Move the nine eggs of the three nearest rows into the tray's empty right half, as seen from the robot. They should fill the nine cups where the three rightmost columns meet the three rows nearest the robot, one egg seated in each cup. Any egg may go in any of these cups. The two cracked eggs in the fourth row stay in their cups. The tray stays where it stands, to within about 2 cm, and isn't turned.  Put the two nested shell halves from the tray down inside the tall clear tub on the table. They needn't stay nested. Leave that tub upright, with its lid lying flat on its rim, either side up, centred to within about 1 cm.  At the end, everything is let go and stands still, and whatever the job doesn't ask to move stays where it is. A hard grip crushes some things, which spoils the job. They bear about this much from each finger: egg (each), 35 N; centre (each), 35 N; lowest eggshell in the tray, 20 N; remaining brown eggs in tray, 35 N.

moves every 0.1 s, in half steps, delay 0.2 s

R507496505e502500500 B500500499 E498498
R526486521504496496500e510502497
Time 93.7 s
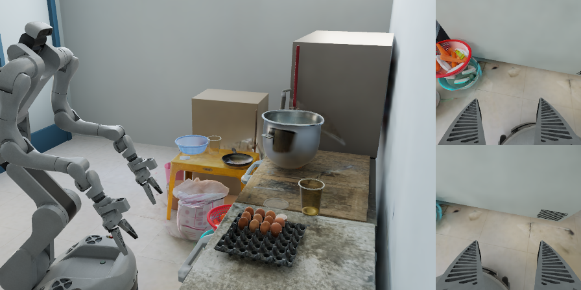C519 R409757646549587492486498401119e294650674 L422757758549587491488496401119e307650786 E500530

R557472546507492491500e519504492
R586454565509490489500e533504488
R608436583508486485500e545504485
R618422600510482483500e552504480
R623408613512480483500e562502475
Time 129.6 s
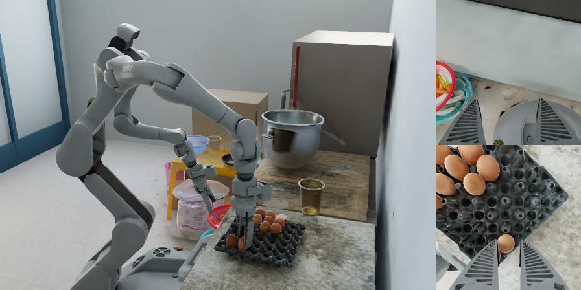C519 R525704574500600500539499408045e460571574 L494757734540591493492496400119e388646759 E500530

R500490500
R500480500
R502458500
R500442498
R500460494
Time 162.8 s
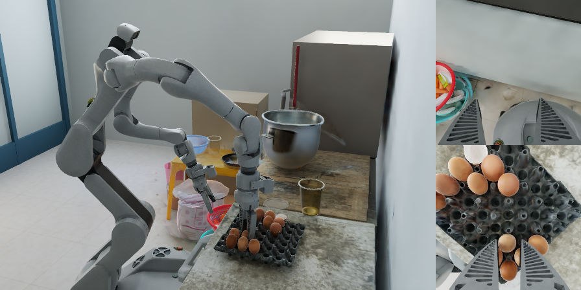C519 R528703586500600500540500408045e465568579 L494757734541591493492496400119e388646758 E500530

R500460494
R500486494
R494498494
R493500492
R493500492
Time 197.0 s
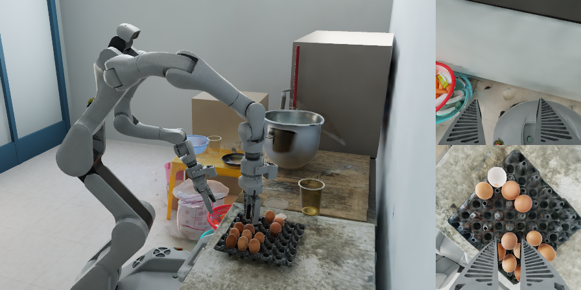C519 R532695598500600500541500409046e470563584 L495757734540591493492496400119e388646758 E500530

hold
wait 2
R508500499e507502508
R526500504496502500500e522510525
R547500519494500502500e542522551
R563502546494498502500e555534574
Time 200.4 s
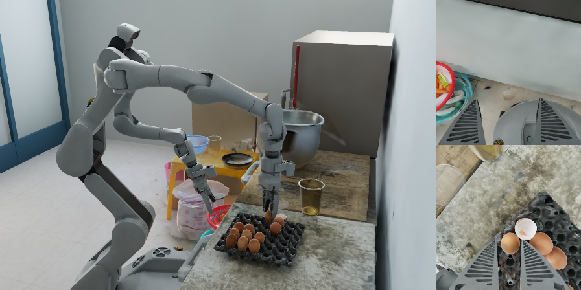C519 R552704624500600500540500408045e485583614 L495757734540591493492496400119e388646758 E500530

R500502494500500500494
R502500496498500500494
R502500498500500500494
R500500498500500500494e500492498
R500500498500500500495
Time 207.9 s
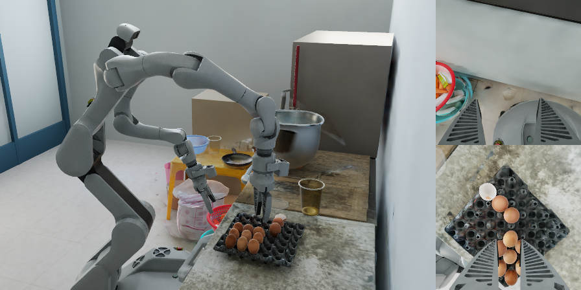C519 R541690594500600501541501409045e475564590 L494757734540591493492496400119e388646758 E500530

R499498490
R500498494
R500500496
hold
hold
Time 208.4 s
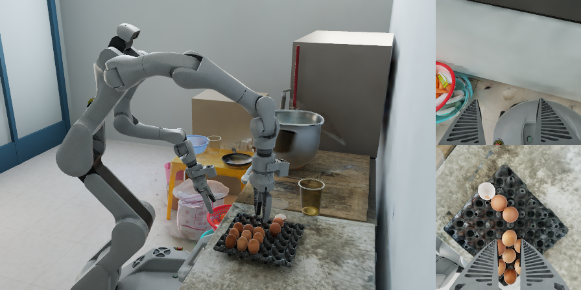C519 R541690593500600500540500409045e475563590 L494757734540591493492496400119e388646759 E500530

B505501505
B509504511
B513507516
B516510519
B517512520
B518512520
B518512519
B518512519
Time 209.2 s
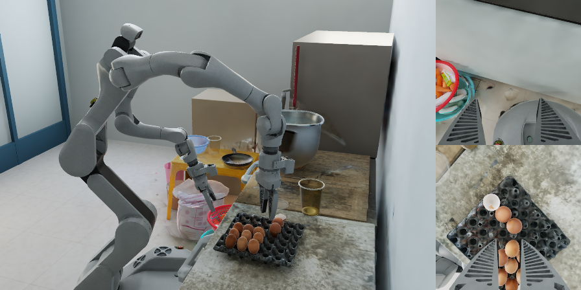C519 R548690600500600500544500410045e482563594 L496757739541591495496496400119e389646759 E500530

B518512519
B518513520
B518513520
B518513520
B518513520
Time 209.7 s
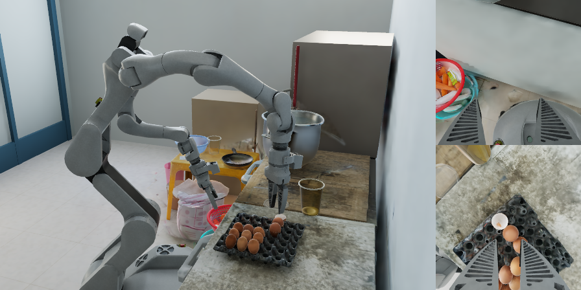C519 R557690610500600500548500412045e492563601 L499757747541591497501496400119e390646761 E500530

B518512519
B518512519
B518512519
B518512520
B518512520
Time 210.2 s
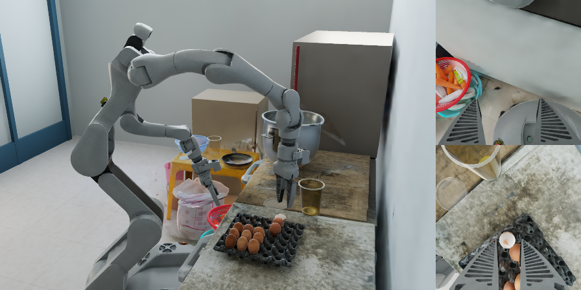C519 R567690621500600500553500415045e501563608 L501757754541591499506496400119e392646764 E500530

B518512520
B518513520
B518513520
B518513519
B514510514
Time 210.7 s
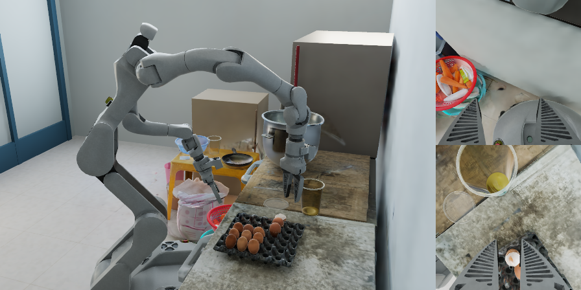C519 R575690632500600500557500418045e510563616 L503757762541591501511496401119e393646766 E500530

B510506508
B506504504
hold
hold
hold
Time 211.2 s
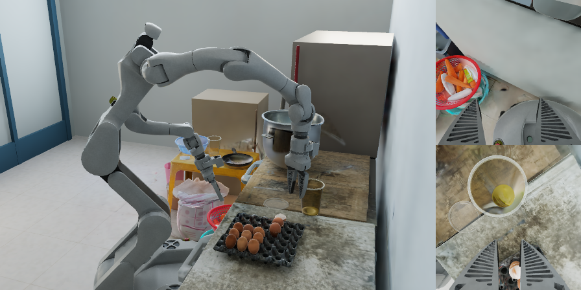C519 R580690639500600500560500420045e516563622 L504757767541591502514496401119e395646768 E500530

hold
R506500499502498498500e499500496
R517504495505494497500e495504491
R529508484507486495500e494510485
R532512475511480494500e491514480
R521516469512474498500e490518474
R504516460510466502500e488522476
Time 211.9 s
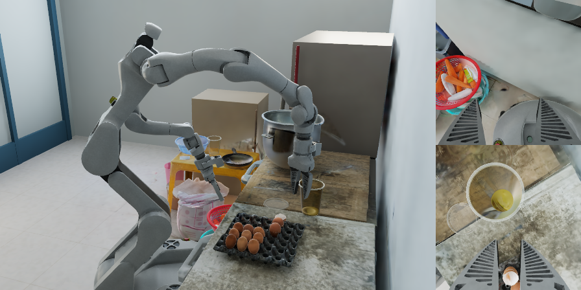C519 R585691638502600504566501425045e516565620 L504757768541591502515496401119e395646768 E500530

R477518450507462507500e486522474
R450516442506460515500e486522474
R433512437503462521500e487522478
R427510434499466520500e489518480
R434508443497474518500e491512482
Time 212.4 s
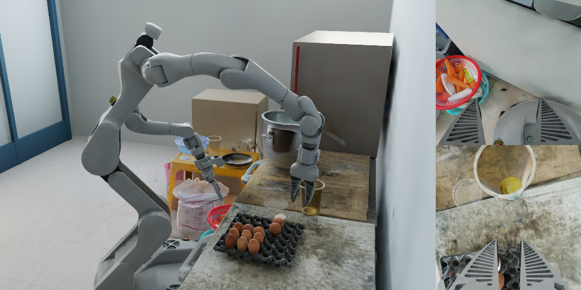C519 R580694627493599511586511451045e513569614 L504757768541591502515496401119e395646768 E500530

R455504463498486514500e493508491
R480502483499496506500e499506496
R493502493
hold
hold
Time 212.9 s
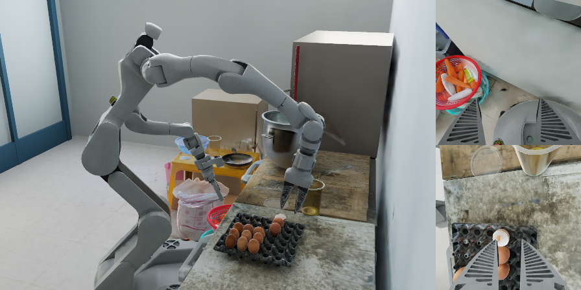C519 R569695617480598507591521465045e511572611 L504757768541591502515496401119e395646768 E500530

R504498501
R504498501
hold
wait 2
R498510500500500500471
R496522501500500500471
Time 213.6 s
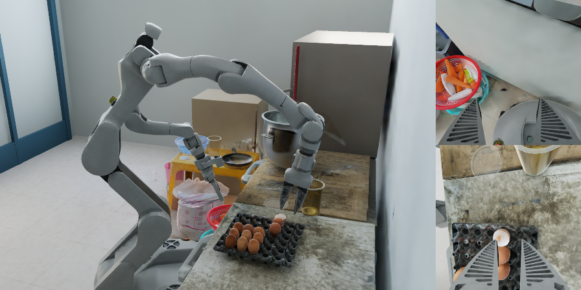C519 R569695617481598507591521465045e511572611 L504757768541591502515496401119e395646768 E500530

R493530503500500500488
R491530505
R493530507
R493530507e498528500
R493532507
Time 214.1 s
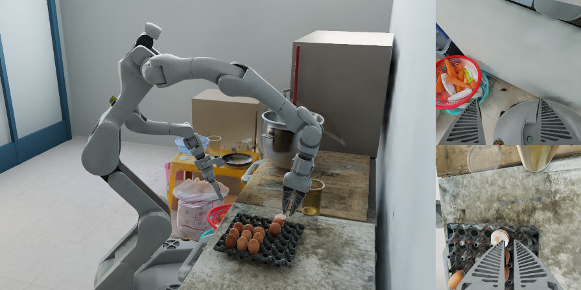C519 R568700616481598507591520464016e511575611 L504757768541591502515496401119e395646768 E500530

R484534496
R488524496
R494514501
R498508502502500500491
R498506502502500500491
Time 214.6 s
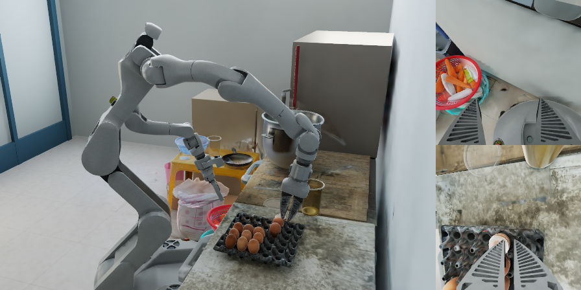C519 R567706617481598507591520465016e511579612 L504757768541591502515496401119e395646768 E500530

R497504504
R497502504
R497502504
R497502506
R497502504
R498502502
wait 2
R500490502
R500480502
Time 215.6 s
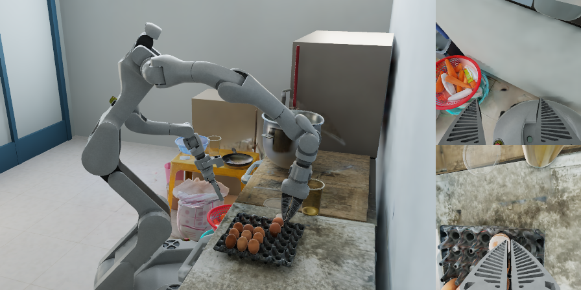C519 R567707617481598507591521465004e510579611 L504757768541591502515496401119e395646768 E500530

R500444498
R501414492
R509396491
R509394491
R509396491
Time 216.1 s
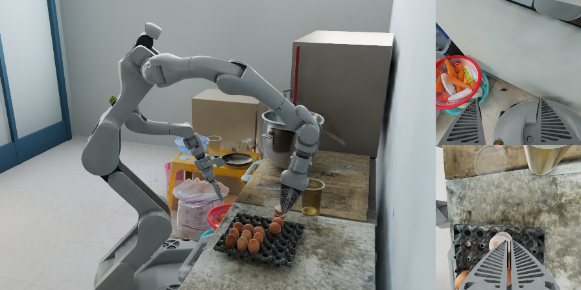C519 R566695619480598509591522465004e509571609 L504757768541591502515496401119e395646768 E500530

R509396491
R507436491
R507476491
R502496490
R500498490
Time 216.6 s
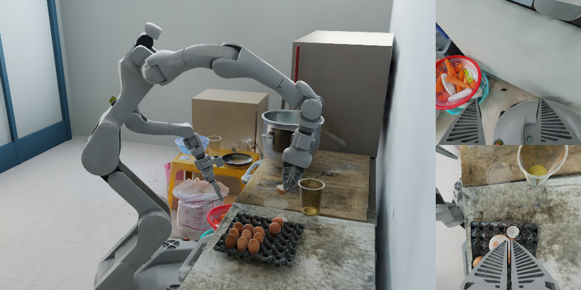C519 R567675619481598509591521465004e507558606 L504757768541591502515496401119e395646768 E500530

R500498490
R500498488
R501498492
R501498496
hold
hold
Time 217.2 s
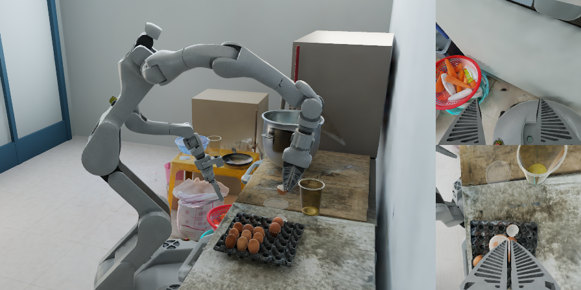C519 R567675618481598508591521465004e507558608 L504757768541591502515496401119e395646768 E500530

hold
R554504531494482489500e520502527
R662508628488440462500e556510584
R719512760492408444500e575522631
R620514694499440467500e547518588
R551518643502462484500e525518559
R528510577502480490500e513512532
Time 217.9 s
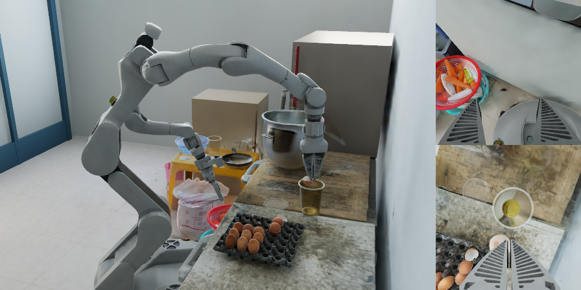C519 R597675647507600500600493503004e515559621 L504757768541591502515496401119e395646768 E500530

R505506543502490498500
R497504508
R497504508
R496504510
R496504510
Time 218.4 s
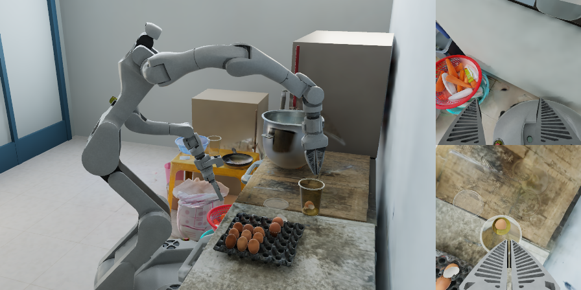C519 R603676660512599501598488515004e519561628 L504757768541591502515496401119e394646768 E500530

R497502508
R499500504
hold
hold
hold
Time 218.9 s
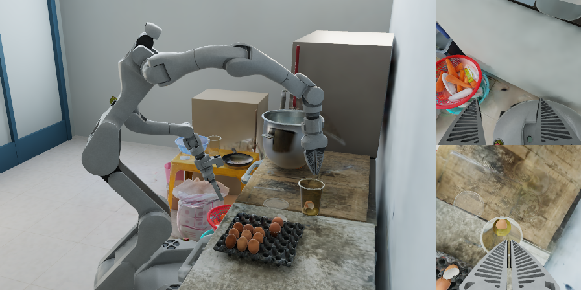C519 R602677661512599502598488516004e519562629 L504757768541591502515496401119e394646768 E500530

hold
B502500505
B502500510
B502500515
B502500517
B501500518
B501500519
B501500518
B501500518
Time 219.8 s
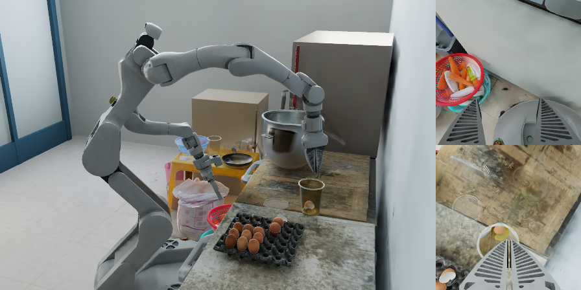C519 R604677667512599502597488519004e521562631 L502757770541591504518496402119e392646766 E500530

B501500519
B501500519
B501500519
B501500519
B501500518
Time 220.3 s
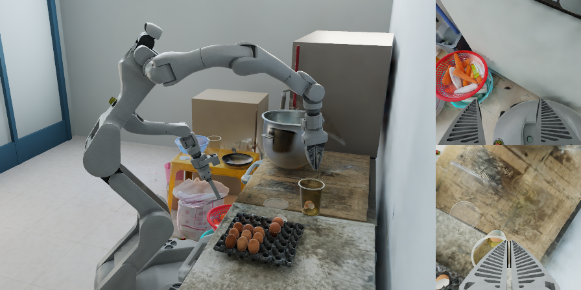C519 R605677675512599503596488523004e525562636 L498757774541591506523496403119e390646765 E500530

B501500518
B501500518
B501500513
B501500508
hold
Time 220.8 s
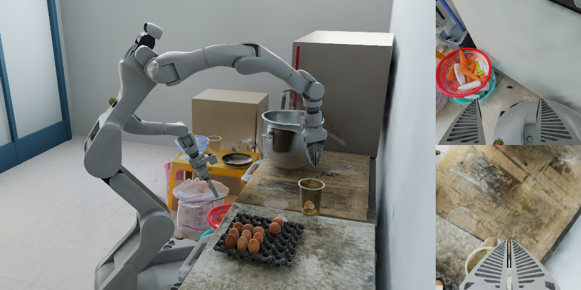C519 R606677683512599503595488528004e528562640 L495757777540591508528496404119e387646763 E500530

hold
hold
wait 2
R487512446498514506500e496504478
R456532349496540520500e488514438
R444536322497548524500e482518428
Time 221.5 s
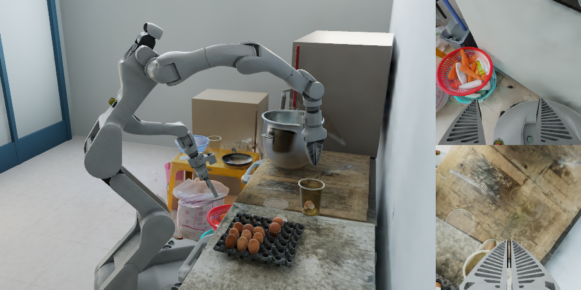C519 R606677684511599503595489528004e528562640 L494757778540591508529496404119e386646762 E500530

R469522396498528514500e488512458
R491506470499508504500
R495502494
R497502495
R502500494
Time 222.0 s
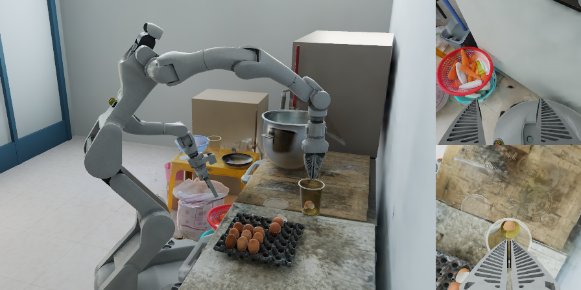C519 R599682661500600500600500507004e526564632 L494757778540591508529496404119e386646762 E500530

R502498494
R501498496
hold
hold
hold
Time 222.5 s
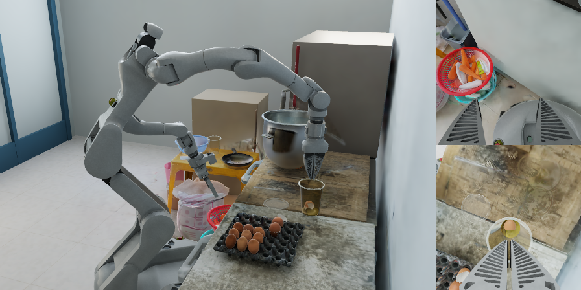C519 R599682660500600500600500507004e526564632 L494757778540591508529496404119e386646762 E500530

R502512501500500500537
R503524503500500500537
R500534506500500500520
R499522510
R498522508
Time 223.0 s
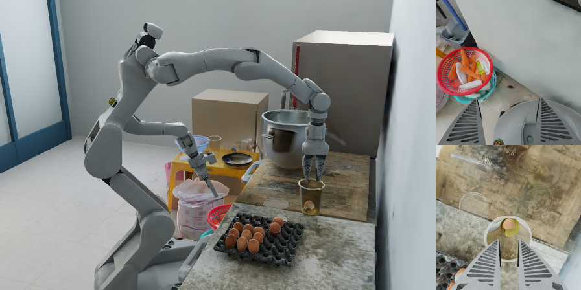C519 R600684659500600499600500506038e527566632 L494757778540591508529496404119e386646762 E500530

R500526508
R497532510
R497530510
R497530510
R499530510
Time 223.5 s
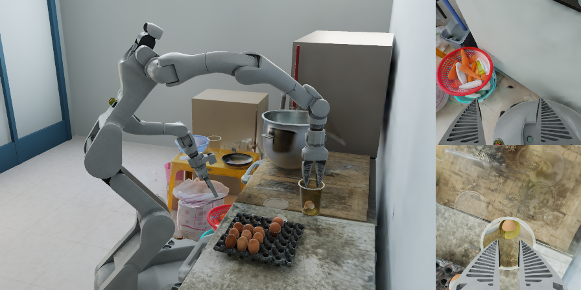C519 R600690659500600499600500506039e527570633 L494757778540591508529496404119e386646762 E500530

R497530510
R497528510
R497520510
R497518510
R499518510
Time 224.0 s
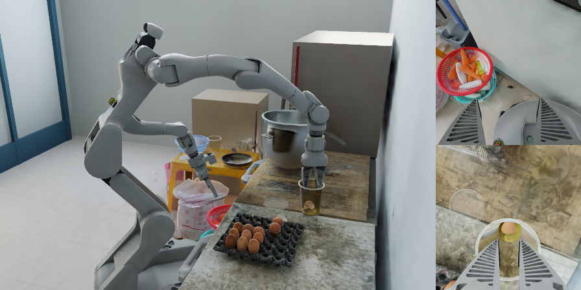C519 R600697659500600499600500506039e527575635 L494757778540591508529496404119e386646762 E500530

R499520510
R497520510
R497518510
R497514510
R499514510
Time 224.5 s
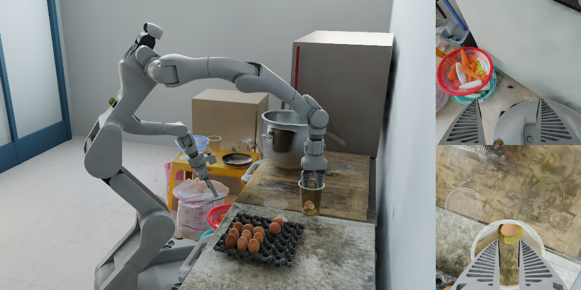C519 R600700659500600499600500506039e527578635 L494757778540591508529496404119e386646762 E500530

R499512510
R497512510
R497512510
R499512510
R499510510
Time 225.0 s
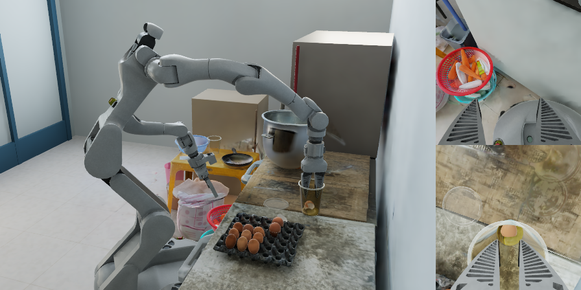C519 R600703659500600499600500506039e527580636 L494757778540591508529496404119e386646762 E500530

R497508510
R497508510
R499508510
R499508510
R497508510
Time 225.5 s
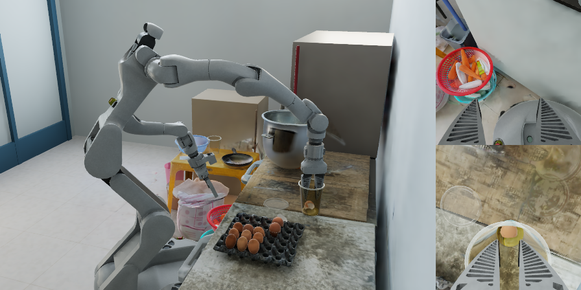C519 R600705659500600499600500506039e527581637 L494757778540591508529496404119e386646762 E500530

R497508510
R499506510
R499508510
R496508511
R496508511
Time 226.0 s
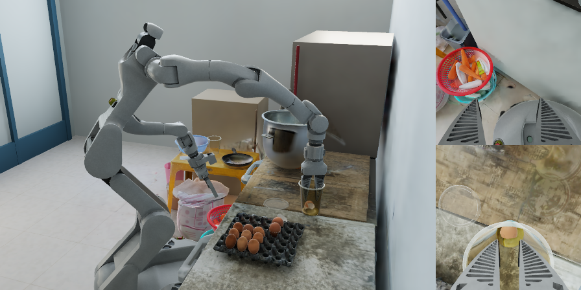C519 R600706659500600499600500506039e527582637 L494757778540591508529496404119e386646762 E500530

R497508510
R497508510
R497506510
R499502510
R499502510
